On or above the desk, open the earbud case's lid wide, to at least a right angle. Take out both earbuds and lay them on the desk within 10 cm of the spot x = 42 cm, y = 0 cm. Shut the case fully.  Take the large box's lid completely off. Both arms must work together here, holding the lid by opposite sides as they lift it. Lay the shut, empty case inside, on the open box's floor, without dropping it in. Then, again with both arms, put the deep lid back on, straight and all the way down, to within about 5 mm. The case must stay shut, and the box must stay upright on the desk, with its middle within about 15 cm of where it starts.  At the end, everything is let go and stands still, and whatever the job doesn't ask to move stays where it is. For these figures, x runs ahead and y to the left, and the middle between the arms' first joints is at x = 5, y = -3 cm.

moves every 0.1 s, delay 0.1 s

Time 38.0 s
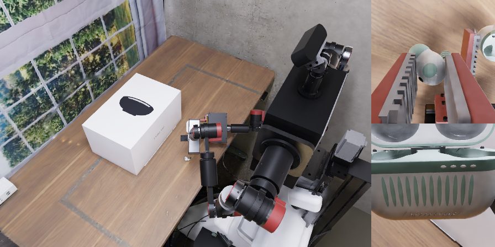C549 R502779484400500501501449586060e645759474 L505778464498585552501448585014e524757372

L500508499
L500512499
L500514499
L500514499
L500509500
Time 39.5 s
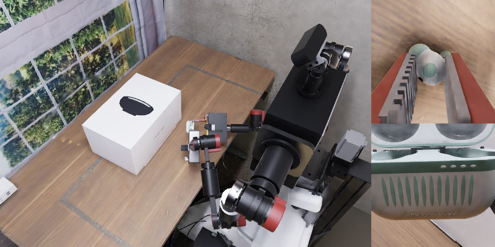C549 R502779484400500501501449586060e645759474 L505794463498585552501448585014e527761364

hold
L500500500499500500519
L499500499499500500519
L499500500500500500510
hold
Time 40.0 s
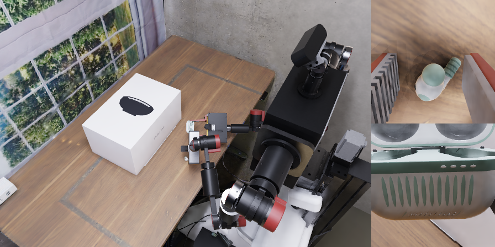C549 R502779484400500501501449586060e645759474 L505795463498586551501449586032e527761364

hold
hold
L500495497
L500490494
L500488493
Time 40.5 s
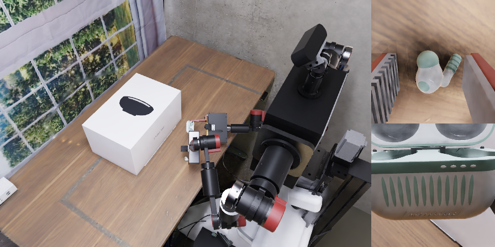C549 R502779484400500501501449586060e645759474 L505795462498586551501449586033e527761364

L501488493
L500489493
L500490493
L500494496
hold
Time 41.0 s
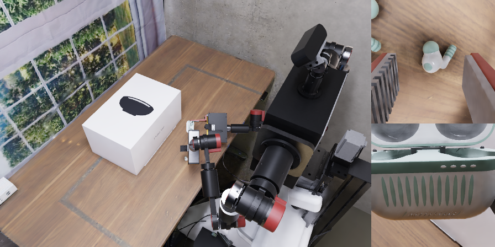C549 R502779484400500501501449586060e645759474 L504789458497586551501449586033e527761363

hold
hold
L496498504500500500495
L492495507500500500495
L490493507500500500493
L489493507500500500493
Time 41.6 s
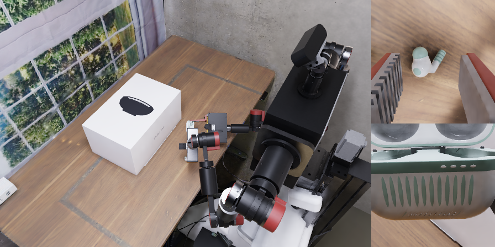C549 R502779484400500501501449586060e645759474 L502786460497586551501449586027e525760365

L490493508500500500493
L491494507500500500493
L491494507500500500493
L491493507500500500493
L491493508500501500493
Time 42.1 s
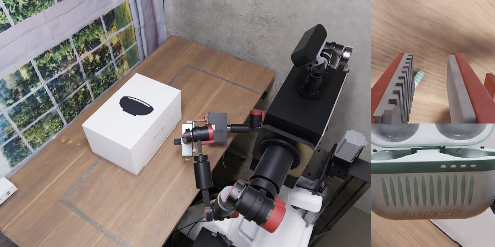C549 R502779484400500501501449586060e645759474 L498783463497586551500449586016e521757370

L490493508500500500495
L490493508
L492494506
L496494508
L499494511
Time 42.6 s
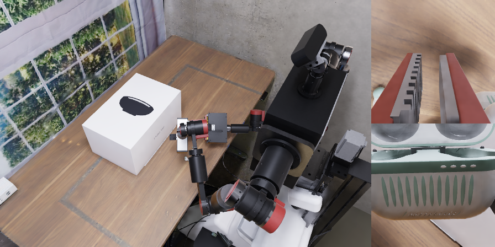C549 R502779484400500501501449586060e645759474 L493780467497586551501449586009e517754375

L500493512
L500492512
L500493511
L500493511
L501493512
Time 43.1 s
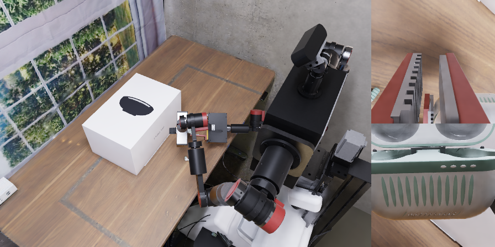C549 R502779484400500501501449586060e645759474 L492776473497586551501449586009e516750380

L501493512
L501493512
L501493512
L506495506
L512498501
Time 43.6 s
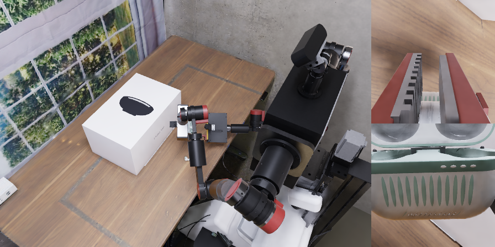C549 R502779484400500501501449586060e645759474 L493773479497586551501449586009e515747385

L509501499
L507498498
L509496497
L510498499
L510501500
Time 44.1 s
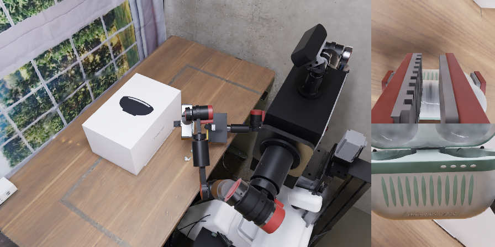C549 R502779484400501501501450586060e645759474 L497772479497586551501449586009e517747386

L505501500
L505501500
L507501500
L506501500
L503501501
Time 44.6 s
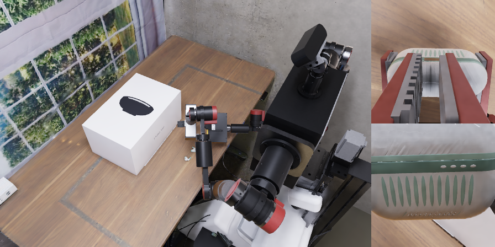C549 R502780484400501502501450586060e645759474 L502773479498586551501449586009e520748386

L502502501
hold
hold
L500495497
L500490494
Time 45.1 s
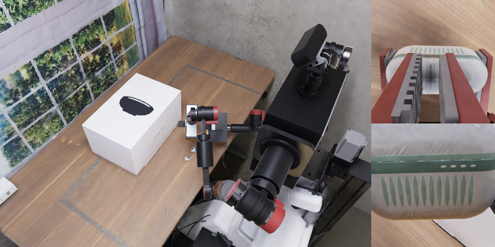C549 R502780484400501502501450586060e645759474 L502772479497586551501449586009e520748386

L500488494
L500488494
L500492496
L500498499
L500500500
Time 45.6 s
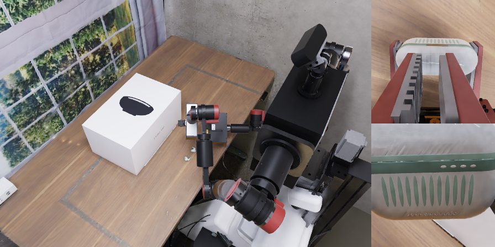C549 R502780484400501502501450586060e645759474 L502768476497586551501449586009e519748386

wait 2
L498498494
L496496489
L497498493
R499502499499499495490 L496497493
R501500501498500493490 L497498494
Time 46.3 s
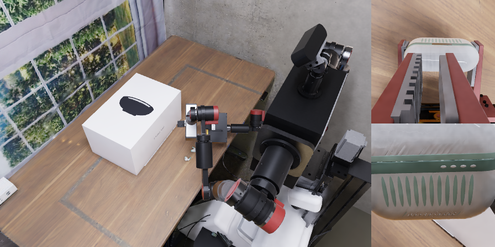C549 R502779483400502501500452588060e645760477 L501766473498586551500449586009e519748385

R499486507502502498490 L497498493
R503500503500500492490e487508593 L498498495
R504509500498498490490e487503571 L499499498
R506511503497499486490e483497557 L497498494
R504503504496501485490 L495496490
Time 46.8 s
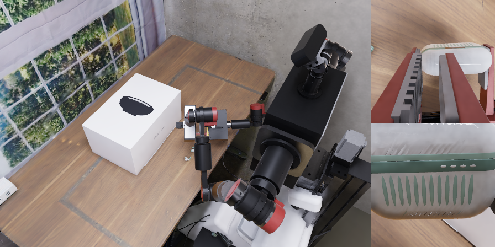C549 R502778484401514501494454588060e642764510 L500765470498586551500449586009e518749384

R502500502498500490490 L497498493
R502501502498500490490 L496498493502499501500
R503502503497501487490 L494497490503498501500
R501500502497501491490 L495499492
R502501502497501490490 L495499493502498500540
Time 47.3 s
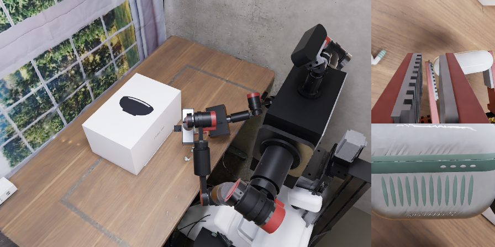C549 R504779485407536501486461591060e632762523 L498763466496585553500447585009e518751380

R503502502497501487490 L492498490504497500540
R501500501498501490490 L493499492504497500540
R502501501498501490490 L493500493504496500531
R503502502497502488490 L491500491506495501519
R502501502498502490490 L492501492505495501507
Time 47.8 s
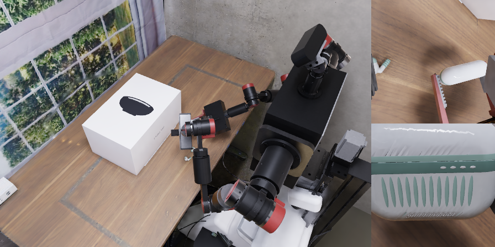C549 R505781487416554502481467592060e624761526 L494763462493581558496442581055e519754376

R502502501498501489490 L493501492505495500500
R502503502498501487490 L491500491506495500500
R501502502498501490490 L492501491505495500500
R502502501498502490490 L492500491505495501500
R503504501499502487490 L490500491506495501500
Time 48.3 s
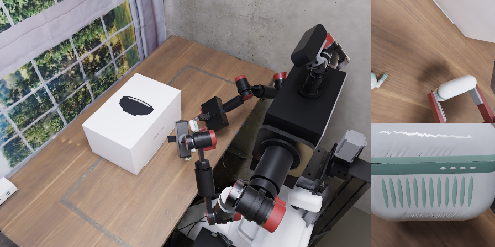C549 R507782488430572501477476594060e611758524 L489762457486574566489432573062e524759366

R502502501499501489490 L492500492505495500500
R502502501498501490490 L492500492505495500500
R502504501498502488490 L491500491507495500500
R502503501499502489490 L492501492505495500500
R502503501499501489490 L492501491505495501500
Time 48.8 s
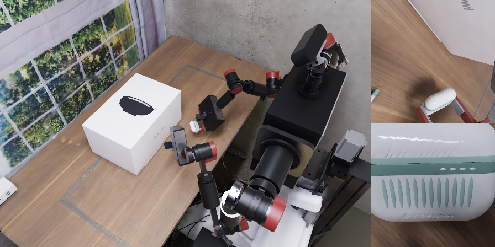C549 R508785489447585501476483596060e601754521 L485762453479566572483425564062e529762358

R502505501499501488490 L491499491506495501500
R502504501499502490490 L493501491505495500500
R502504501499502489490 L492500492506495500500
R502505501499501487490 L491500491506495500500
R501504501499501489490 L492501492505495501500
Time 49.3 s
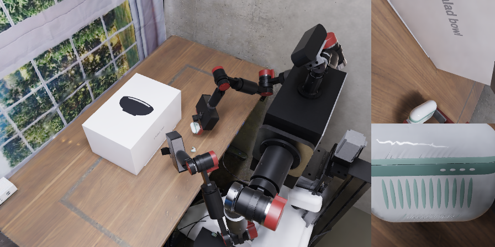C549 R510788490469595501476491597060e589748518 L480761448471557577477418552062e537764350

R502504500499502489490 L492501492505495501500
R503506500500502488490 L491500490506495500500e511501482
R501505500500501490490 L492500491505495500500e509501484
R501505500499501489490 L492500492505495500500
R502506501499501487490 L491500491506495501500
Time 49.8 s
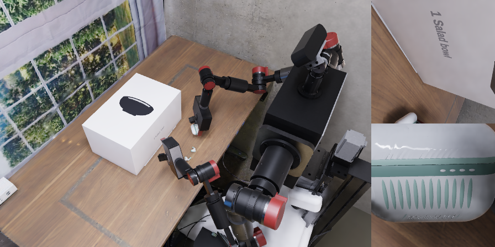C549 R511791490490599501478497597060e580741514 L475761444462548579474413541062e543765342

R501505500500501489490 L493500492505496501500
R500508500500501495490 L495501494503498500500
R500511500 L496501496
R500511500e504506492 L497500496
R500510500e504506491 L497500497
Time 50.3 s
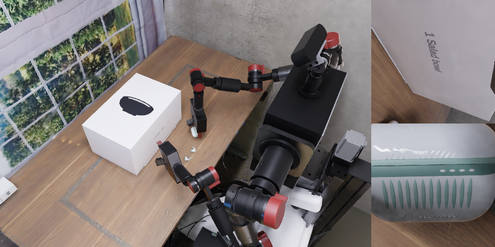C549 R511795490502600500478500598060e575735511 L471761440458543580473410534062e547765338

R501506500 L497500497
L497500496
R500500500500500500514 L496500496
R500500500500500500511 L496500497
R500494500500500500508 L498500498
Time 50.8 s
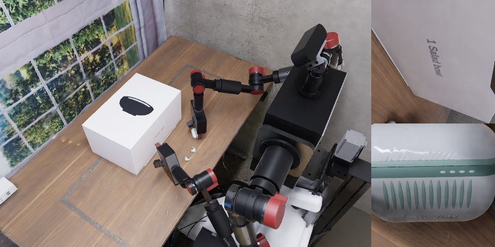C549 R512797490503600500479500598067e575737509 L470761438458543580473410534062e545765336

R500488500 L499500499
R500487500 L499500499
R500486500e498498495 Le494500495
R500486500e498498493 L499500499e494500495
R499487500 L498500499
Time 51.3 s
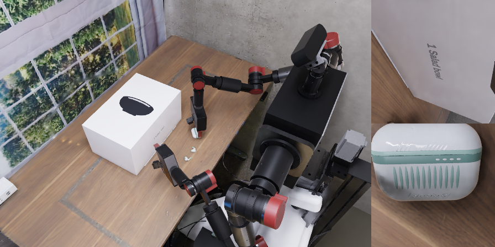C549 R511791490502600500479500598071e574736508 L469761437458543580472410534062e544765334

R500488500 L499500499
R500491500
R500492500
R500491499 L499500500
R499492500
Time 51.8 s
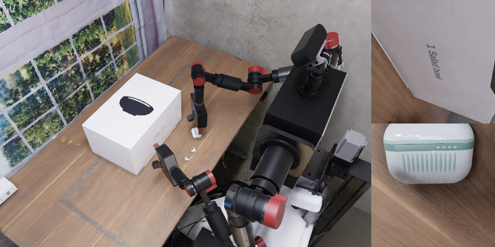C549 R512786490503600500479500598071e573734508 L469761437458543580473410534062e543765334

R500493500e499499493 L499500499
R500493500e500500492
R500494499
R500494500
R500495500 Le494500495
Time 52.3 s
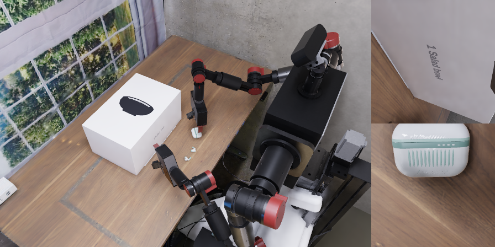C549 R512782490503600500479500598071e573733506 L468761437458543580473410534062e543765333

R500495500 L499500499e493500495
R500496500
R500496500
R500496500e500500493
R500497500e500501492
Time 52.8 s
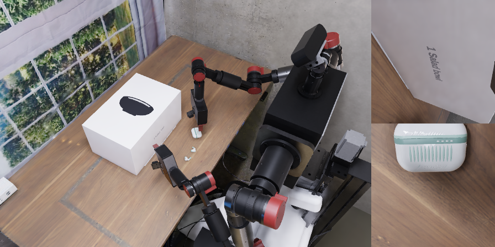C549 R511780490502600500479500598071e572733506 L468761437458543580472410534062e542764332

R500497499
R500497500
R500497500
R500497500 L499500499
R500497500
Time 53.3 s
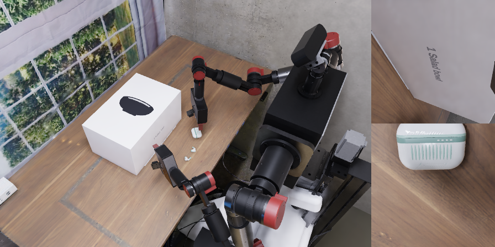C549 R512778490503600500479500598071e572732504 L468761436458543580473410534062e542764332

R500497500
R500497500e500500493 Le494500496
R500497500e500500492 Le494499496
hold
hold
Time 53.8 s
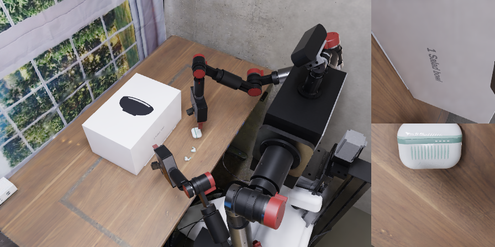C549 R511776490502600500479500598071e572732502 L468761436458543580472410534062e541764330

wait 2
R499502497499501501500e502502499
R494507491495503504500e506508498
R489512483491507508500e512515497
R485515476486512512500e519522495
R481515472482516514500e525527493
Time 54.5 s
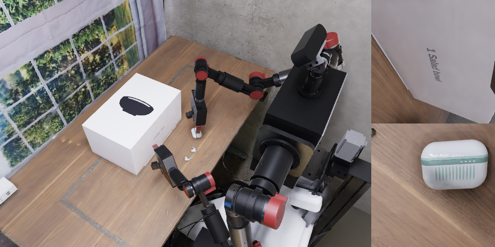C549 R508780484493599490486509599071e576736500 L468761436458543580472410534062e540764330

R479511473478521515500e531529490
R479505477475526515500e537531488
R481500486474530515500e542530486
R483493500473533515500e548529484
R489488515472535514500e551525482
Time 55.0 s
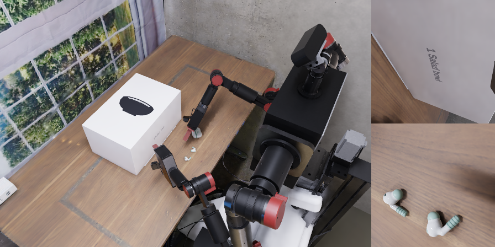C549 R497783473458583463519548586071e592751495 L468761436458543580472410534062e540764330

R497485530473536513500e553521480
R505484542474536512500e554516480
R514483551476535511500e553511481
R522484556479533510500e550506482
R528485555482530510500e546502483
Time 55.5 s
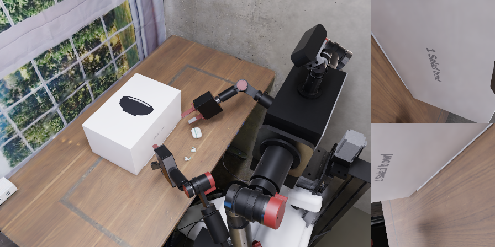C549 R496773491417549474543587526071e620761486 L468761436458543580472410534062e540764330

R531486550485525509500e540499485
R529488542489520507500e532497488
R523491531492514505500e523497492
R514495517496508503500e513498496
R505498506499503501500e504499498
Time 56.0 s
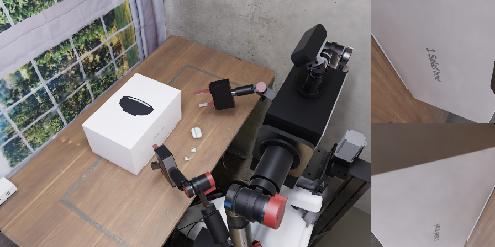C549 R511766517405531504530594484071e640761479 L468761436458543580472410534062e540764330

hold
hold
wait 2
R495502503e494501502
R482506511e482503510
R466508520e467505520
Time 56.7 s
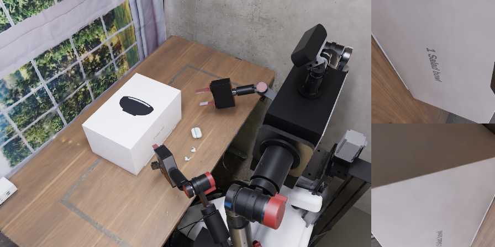C549 R510766519405531506530594484071e638761480 L468761436458543580472410534062e540764330

R452508527499501500500e455504527
R443504531e447499532
R440498530e444494534
R442492527e447489533
R449488523e453485529
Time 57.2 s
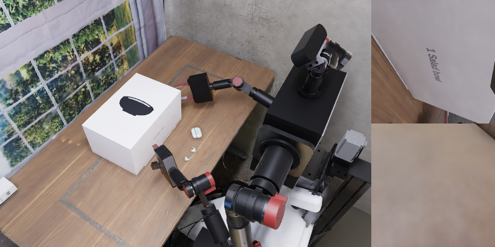C549 R482769533405531506530594482071e615760494 L468761436458543580472410534062e540764330

R461487517501499500500e464486522
R476490510e478490513
R491495504e492496505
hold
hold
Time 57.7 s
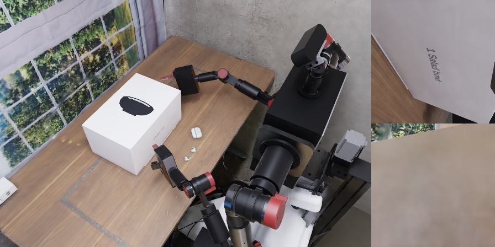C549 R467764540405531506529594483071e600755503 L468761436458543580472410534062e540764330

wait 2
L496503497e499499496
L485509488502498499500e495497482
L471513475505495499500e491492465
L461512464507494500500e489488455
L457506459508493501500e488485455
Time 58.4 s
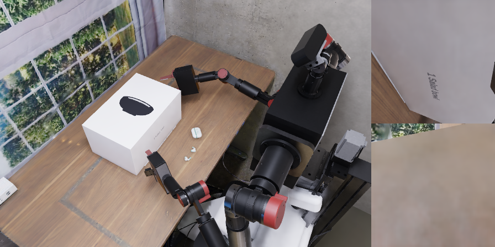C549 R467764540405531506529594483071e600755503 L459764429454538580471408527062e538762321

L460499461507493502500e489485463
L474497474504496501500e492489477
L490499490e497496492
L498500498
hold
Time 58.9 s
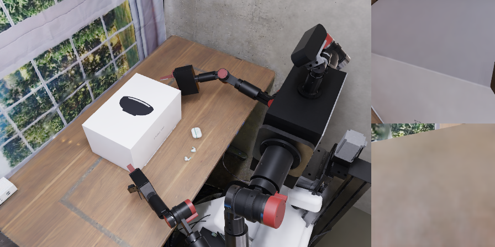C549 R467764540405531506529594483071e600755503 L444764415447531579470406517062e534757307

hold
hold
L496501504e498502505
L485505514e485504513
L470507525e469504521
L458505532501501500500e456501528
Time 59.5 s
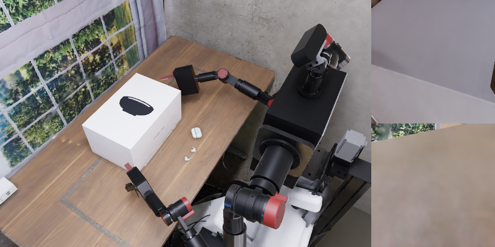C549 R467764540405531506529594483071e600755503 L441766417447531579470406517062e531757309

L451499536e450496532
L449494535e449491533
L451489530500499501500e454488530
L459488523e463487524
L475490514e478491515
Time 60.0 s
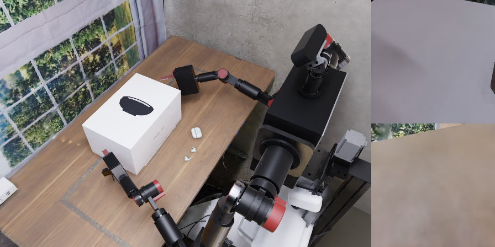C549 R467764540405531506529594483071e600755503 L414766435447531579470406517062e505754326

L491495505e492496505
L498498501
hold
hold
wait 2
R497500495500500500491 L503500505
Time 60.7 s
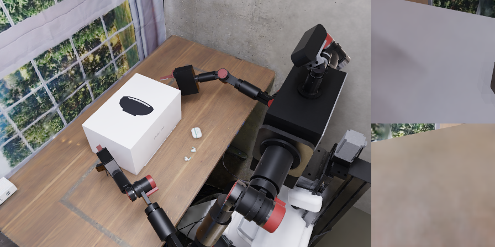C549 R467764540405531506529594483071e600755503 L410764438447531579470406516062e500752329

R493500490500500500491 L505500510
R493500489 L506500511
R495500492 L505500508
R496499493 L505500507
R497500492 L506500507
